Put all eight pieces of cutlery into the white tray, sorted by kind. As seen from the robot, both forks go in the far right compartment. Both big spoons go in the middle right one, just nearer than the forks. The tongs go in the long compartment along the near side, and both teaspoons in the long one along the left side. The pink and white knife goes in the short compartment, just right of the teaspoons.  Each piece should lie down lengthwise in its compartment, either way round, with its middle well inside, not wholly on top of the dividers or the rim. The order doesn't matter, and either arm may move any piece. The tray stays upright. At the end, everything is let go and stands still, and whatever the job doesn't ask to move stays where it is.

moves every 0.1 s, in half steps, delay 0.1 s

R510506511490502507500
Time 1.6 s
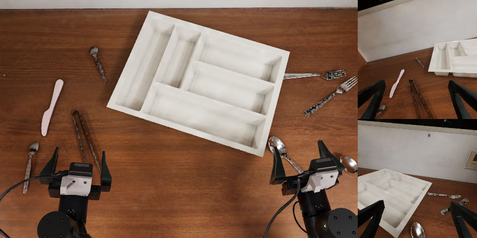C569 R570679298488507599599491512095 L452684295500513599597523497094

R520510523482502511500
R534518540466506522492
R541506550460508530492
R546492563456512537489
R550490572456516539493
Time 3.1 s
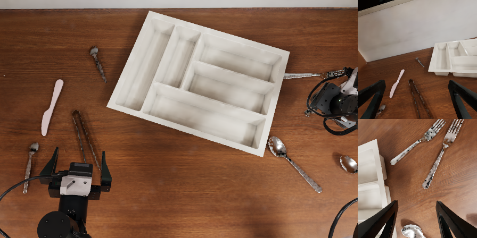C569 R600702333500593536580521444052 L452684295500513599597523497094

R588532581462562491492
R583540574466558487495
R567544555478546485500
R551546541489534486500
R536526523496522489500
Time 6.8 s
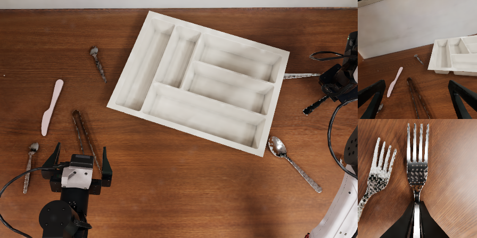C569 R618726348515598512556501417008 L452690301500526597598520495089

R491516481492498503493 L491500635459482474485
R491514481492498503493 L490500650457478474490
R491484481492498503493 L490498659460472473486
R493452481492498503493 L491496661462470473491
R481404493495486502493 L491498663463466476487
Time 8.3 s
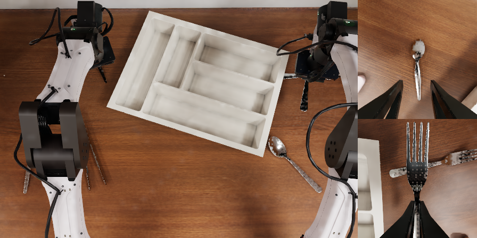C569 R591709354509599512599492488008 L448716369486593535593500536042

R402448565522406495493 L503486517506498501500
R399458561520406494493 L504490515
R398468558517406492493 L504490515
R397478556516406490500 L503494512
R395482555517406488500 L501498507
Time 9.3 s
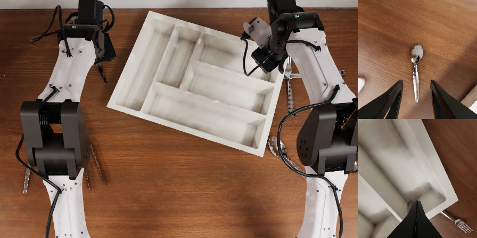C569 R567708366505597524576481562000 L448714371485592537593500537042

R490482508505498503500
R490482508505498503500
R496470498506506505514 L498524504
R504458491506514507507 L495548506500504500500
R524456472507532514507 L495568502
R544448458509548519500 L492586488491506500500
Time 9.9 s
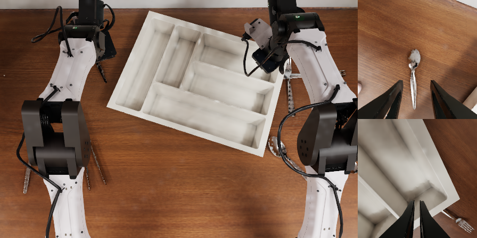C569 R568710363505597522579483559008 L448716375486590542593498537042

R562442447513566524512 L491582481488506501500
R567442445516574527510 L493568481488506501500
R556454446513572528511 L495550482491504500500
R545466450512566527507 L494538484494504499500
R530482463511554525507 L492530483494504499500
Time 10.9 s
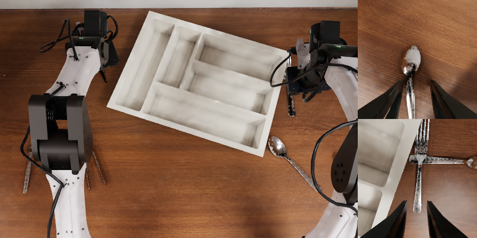C569 R586711347503598521600496504029 L448726375486590541593499536042

R495460506512504508500 L496524480492504498500
R495460506512504508500 L498524481492502498500
R496466505511502505500 L498524481492502498500
R497482503505502503500 L498524481492500498500
L498524481492500498500
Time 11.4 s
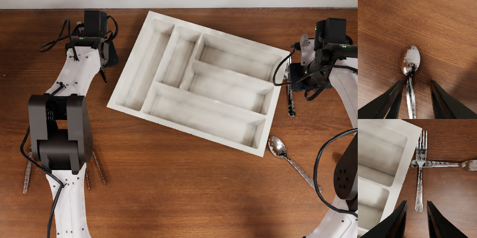C569 R586705348501596527600498502029 L448726375486590541594499534042

R498506499 L498524481492500498500
R500506500 L498524481492500498500
R500506500 L498524481492500498500
R500506500 L498524481492500498500
R500506500 L498524481492500498500
R500504500 L498524481492500498500
R500506500 L499524482492500498500
R500504500 L498524481492500498500
R500504500 L498524481492500498500
R500504500 L498524481492500498500
R500504500 L499524482492500498500
L498524481492500498500
L498524481492500498500
R500504500 L499524482492500498500
L498524481492500498500
L498524481492500498500
L498524481492500498500
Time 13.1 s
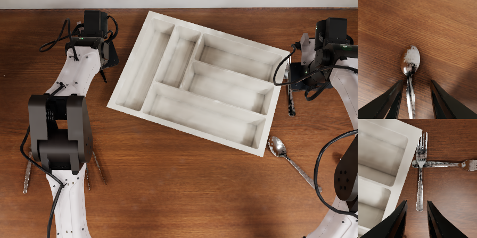C569 R586706347501596527600499502029 L448726375486590541594499534042

L499524482492500498500
L499524482492500498500
R503526499499502506500 L499524482492500498460
R508552497497504512500 L498524481492500498460
R510578492495506515500 L501524483491502496484
R510592483491506515500 L503522484492502494490
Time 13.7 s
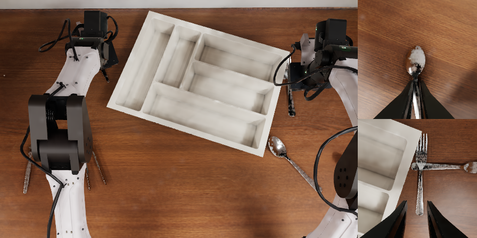C569 R587711349499596527600501501029 L447726375484590541594501535011

R504584482492504512500 L503522484494502495490
R498572486496502509500 L503520484494502495490
R496554489499502506500 L503490484492502494490
R499544488 L503462484492502494490
R501532489 L513412491494506495490
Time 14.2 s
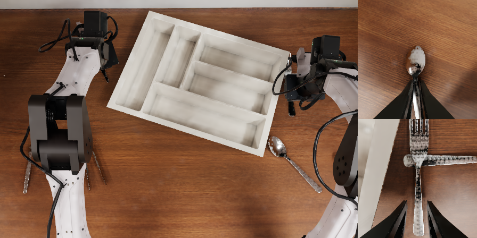C569 R587724348495597526600505500029 L447726373484591537594502535011

R501524489 L522362506503510495490
R502516490 L567344536516532494490
R502512492 L606340560525552494490
R502510492 L651372559527572495490
R502510492 L673410556528582493490
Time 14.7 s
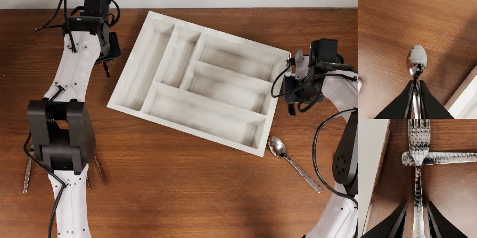C569 R587726347495597525600505500029 L459707375494592538599500516011

R502510492 L660462541520578496490
R502508492 L640488536519572498490
R500508491 L603504530515556500490
R500508491 L579506525512544499490
R500508491 L547490522512528499490
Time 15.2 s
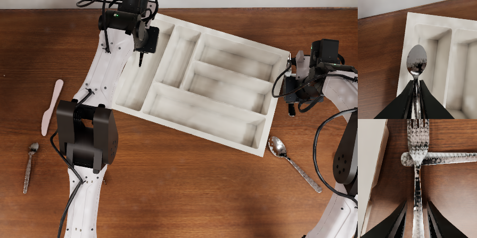C569 R587726348494596526600506499029 L485709379512590542597499474011

R501508489 L527478519510516498490
R500508491 L517466517511510496490
R501508489 L515464516511506496490
R500508491 L513468510508504497490
R501508489 L512468512508504497490
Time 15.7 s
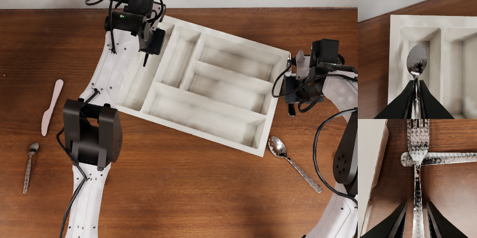C569 R587726348494596526600507499029 L487710380515589542595499469011

R501508489 L511474510508504497490
R501508489 L509486504
R501508489 L507496499
R501508489 L503496497
R501508489
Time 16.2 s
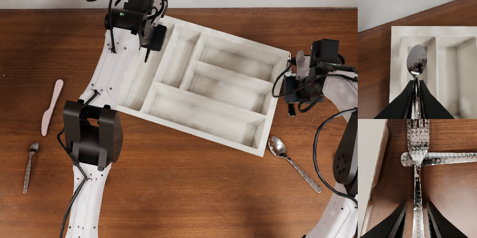C569 R587726348494596526600507499029 L489707382517588545594499467011

R501508489
R501510489 L496498498
R501508489 L496496498
R501508489 L498492499
R501508489 L497488501
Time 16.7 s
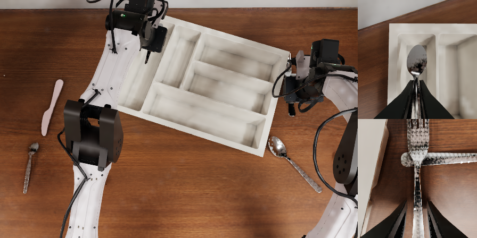C569 R587726348494596526600507499029 L489709381516588544594499467011

R501508489 L499484502
R501508489 L499484502
R501508489 L498484504
R501508489 L499484502
R501508489 L498484504
R501508489 L499486502
R501508489 L499490502
R501508489 L499494502
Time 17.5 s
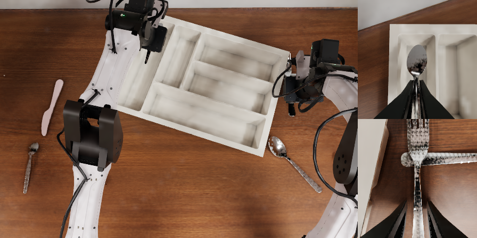C569 R587726348494596526600507499029 L489707381517588544594499467011

R501508489
R501508489
R501508489
R501508489 L499522502
R501508489 L501544503
R501508489 L501570498
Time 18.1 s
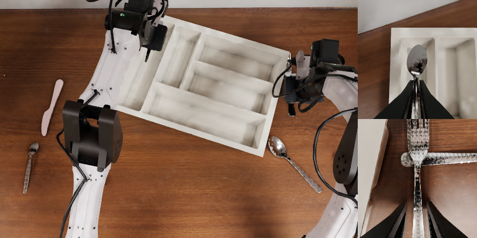C569 R587726348494596526600507499029 L489707383517586547594499467011

R501508489 L500590491493500501490
R501508489 L498582490492500503490
R501508489 L497574488492500503490
R501508489 L498562490493500501490
R501508489 L496562485490500502490
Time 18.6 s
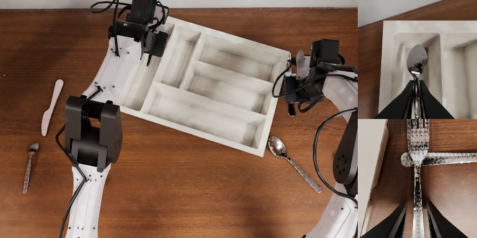C569 R587726348494596526600507499029 L489716383517586548594499467011

R501508489 L497550488492500503490
R501508489 L497546488492500503490
R501508489 L496544489492500503490
R501508489 L496542489492500503490
R501508489 L496542489492500503490
R501508489 L498540490492500503490
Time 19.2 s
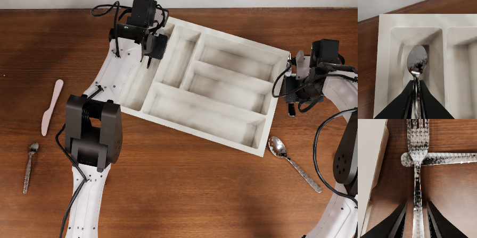C569 R587726348494596526600507499029 L489718383517586547594499467010

R501508489 L497534492493500501490
R501508489 L498532495495500502490
R501508489 L498530495
R501508489 L498524495
R501508489 L499512497
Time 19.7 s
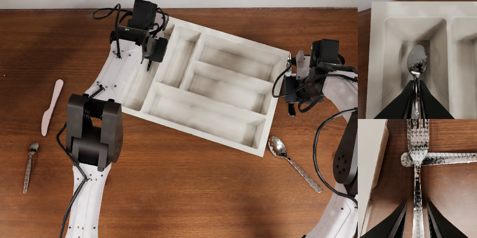C569 R587726348494596526600507499029 L489722382517588545594499467010

R501508489
R501508489 L499496502
R501508489 L499496502
R501508489 L499496502
R501508489
R501508489
R501508489
R501508489
R501508489
R501508489
R501508489
R501508489
R501508489
R501508489
R501510489496500500470 L500496500500500500514
R501510489496500500470 L500496500500500500512
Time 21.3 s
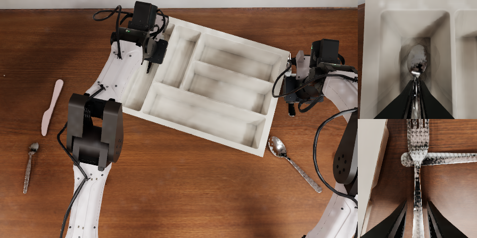C569 R588726348494596526600507499012 L489723382517588545594499467012

R498510490496500500489 L500496500500500500509
R498508490496500500489 L500494500
R498508490496500500489 L499462502503500499500
R498506490 L501430503505500498500
R502486490 L498376504511498496500
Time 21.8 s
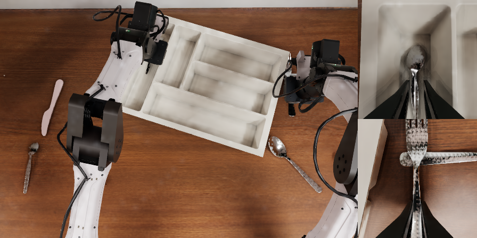C569 R588726348494596526600507499012 L488723380516589542594499467022

R508468488 L497326505513496495500
R520462490 L468330463503486493507
R533456495 L442346429496474489507
R532446506508500497490 L421402384478464490510
R529436513511498496490 L400454368467458489506
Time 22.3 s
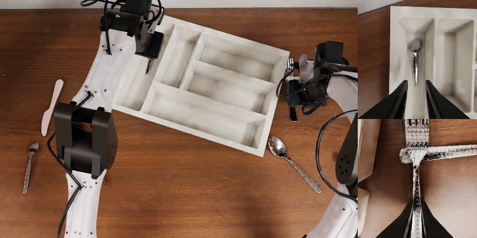C569 R590726343491598520600510497012 L483701368514592535596496473032

R519408520513498495490 L397490360462454491509
R516378527516498494490 L403500353462454491507
R514332542521496492490 L411492355466452493510
R514292555528496491490 L413484356469452495507
R493306576537472486490 L412488358472452498509
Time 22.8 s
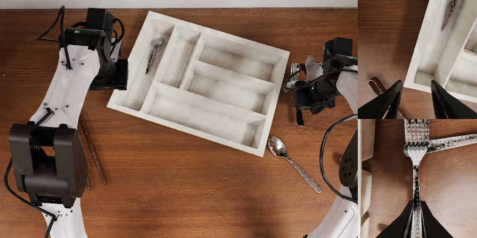C569 R590715338490599510599511496012 L461703337507599509600492503047

R468340589540448485490 L410498357471452500506
R447396586534428483490 L419520370474456503507
R429438582528416482490 L428536385477460507505
R426472578524414480490 L451550420484472506500
R427484572520412481490 L467554452493480506500
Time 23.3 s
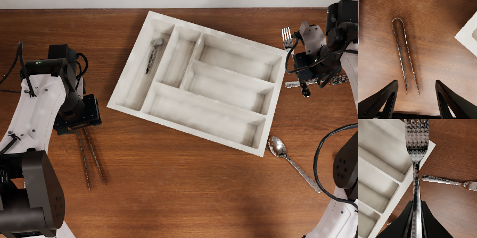C569 R582700352490597521594502534012 L446709312506599490596497528057

R426474574524412480490 L484532477498488504500
R425466580528410482490 L491510482499490502500
R424464577528410482490 L493498492501492503500
R423468577528410482490 L493498492501492503500
R426484569527416484490 L494498493502492501500
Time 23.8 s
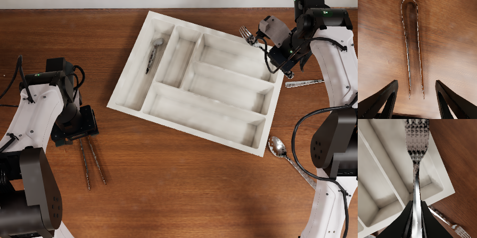C569 R568702364488597522564490577012 L445713310505599489595499531057

R430496565528422487490 L494498493502492501500
R449512547524442491490 L495496496502494501500
R463520538520460494490 L496492498
R476504522514476498490 L498492499
R482496509507484499490 L498496499
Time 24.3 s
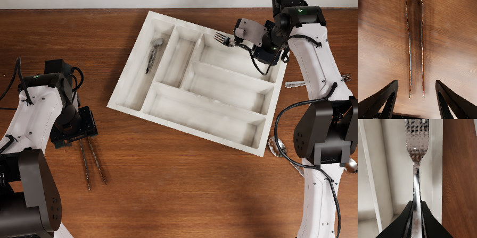C569 R560709372486595527536480591012 L444713309505599490594499534057

R483488508506488501490
R482484509508490502490
R482482509508492502490
R482482509508494502490
R485480508506494501490
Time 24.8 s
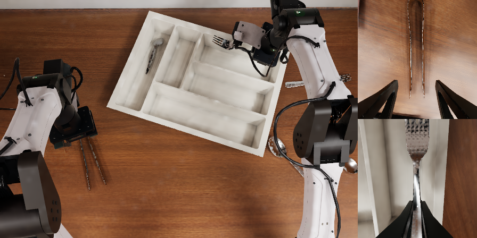C569 R560710372485595527532479592012 L444713309505599490594499534057

R489482506506496501490
R495482506
R499482506
R501484503
R501484503
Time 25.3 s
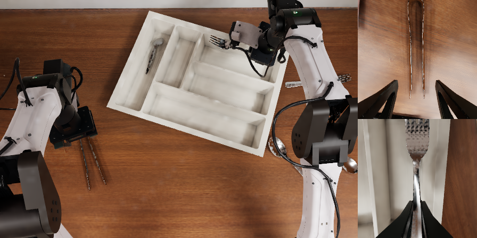C569 R558710373484595528531478593012 L444713309505599490594499534057

R501484503
R501486503
R501484503
R502486501
R502486501
R502488501
R500494500
hold
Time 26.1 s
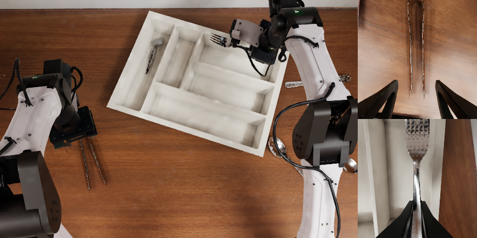C569 R558708373484594530531476592012 L444713309505599490594499534057

hold
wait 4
R501526498 L501524503
R502548496 L500548504
R502568490 L501564498
R503574488 L502572492492498498500
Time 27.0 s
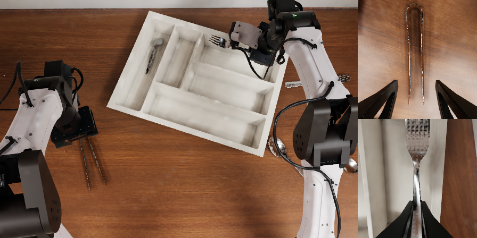C569 R558714373484594530531476592012 L444717311504600494594498534057

R503560493 L501560489491498500500
R503548495 L502546492494498499500
R502536496 L501530494
R503532495 L501524494494498499500
R503526495 L501518494494498499500
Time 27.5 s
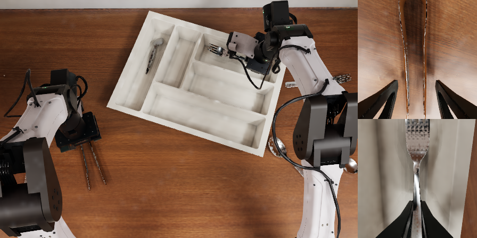C569 R558721373484594531531475592012 L444724310504600493594498534057

R503524495 L501516494494498499500
R503522495 L500514496
R503522495 L500514496
R503522495 L500512496
R503522495 L502510496
